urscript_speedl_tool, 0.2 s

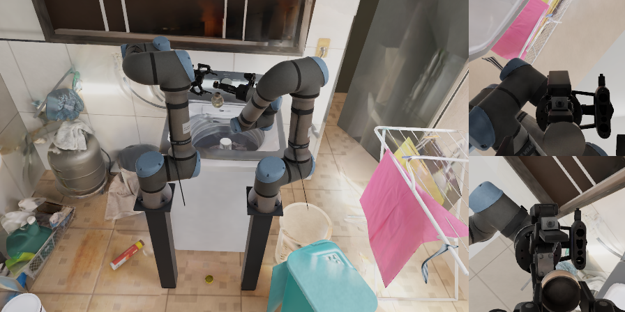R -35 802 1358, -91 2 42, 35 61 71, 35. L -48 799 1365, 95 11 -30, 27 -79 55, 88. Camera 1996, 4 68 73, 100 -6 0

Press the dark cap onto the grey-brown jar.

speedl(in_tool([0.000, 0.000, 0.000, 0.00, 0.00, 0.00]), a=5) # right
rq_move(255) # right
speedl(in_tool([-0.002, 0.002, -0.002, 0.00, 0.00, 0.00]), a=5) # left
rq_move(116) # left
